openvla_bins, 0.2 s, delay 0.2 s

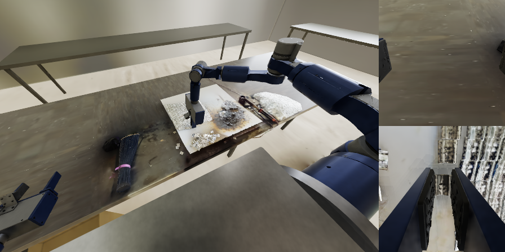R 24 -6 718, -1 64 76, -33 -72 61, 12. L -530 200 430, -40 -42 82, 91 -31 28, 86. Base. Head -25 50. Camera 594, 0 -64 -76

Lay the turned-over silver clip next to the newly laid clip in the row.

126 129 129 128 128 128 19 128 128 128 128 128 128 255 128 128 128 128 128
